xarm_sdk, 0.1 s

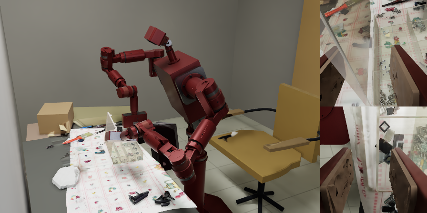R 341 -127 61, 0 0 -100, 100 0 0, 25. L 490 68 152, 14 -87 -48, -98 -4 -21, 30. Base. Camera 728 1544 869, -29 -89 -34, -95 31 0
right.set_servo_cartesian([340.6, -127.4, 60.7, -179.8, 0.1, 90.3])
right.set_gripper_position(283)
left.set_servo_cartesian([490.0, 67.8, 151.9, -156.4, -58.3, -108.2])
left.set_gripper_position(342)
base.move(0.0, 0.0, 0.0)

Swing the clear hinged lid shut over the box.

right.set_servo_cartesian([339.7, -142.0, 75.7, -179.8, -0.4, 87.4])
right.set_gripper_position(281)
left.set_servo_cartesian([482.8, 68.1, 152.0, -148.3, -55.8, -117.7])
left.set_gripper_position(343)
